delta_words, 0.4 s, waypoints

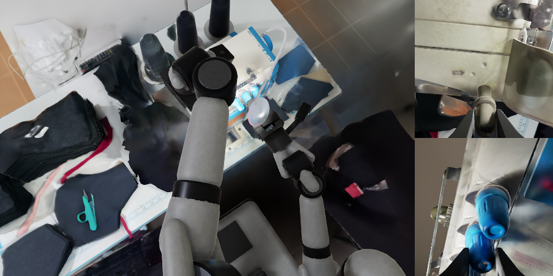R 114 665 236, -55 2 84, 23 97 13, 18. L -40 598 227, 0 100 -1, 64 -1 -77, 15. Camera 842, 0 98 22, 100 0 0

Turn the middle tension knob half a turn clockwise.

R close 6 L away 1 cw 31 close 7
